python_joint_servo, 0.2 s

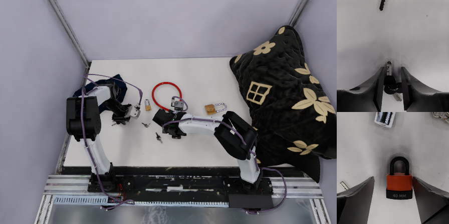R joints 58 114 75 -33 30 59, 270 16 35, 57 -4 -82, -10 -99 -2, 64. L joints 2 113 73 -58 24 107, 328 279 19, -12 -41 -90, -97 23 2, 26. Camera -163 2 965, 50 5 -87, 2 -100 -4
right.servo_j([1.006, 1.995, 1.314, -0.571, 0.530, 1.038])
right.gripper.move(0.064)
left.servo_j([0.035, 1.975, 1.271, -1.011, 0.413, 1.861])
left.gripper.move(0.026)

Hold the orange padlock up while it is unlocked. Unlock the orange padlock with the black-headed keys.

right.servo_j([1.012, 2.016, 1.283, -0.562, 0.537, 1.032])
left.servo_j([0.034, 1.994, 1.283, -0.996, 0.413, 1.863])
